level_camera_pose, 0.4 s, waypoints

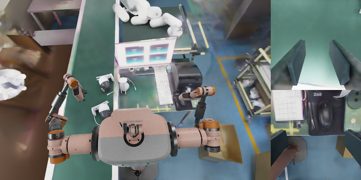R 375 1115 552, -2 96 29, 100 1 4, 78. L -458 1111 572, 5 100 -3, 31 -5 -95, 32. Camera 1309, -2 87 50, 100 3 0
R594779388498596529600501504078 L385778393505600497531495405032

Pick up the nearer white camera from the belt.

R594779388498596529600501505078 L394775386510599492477494403031
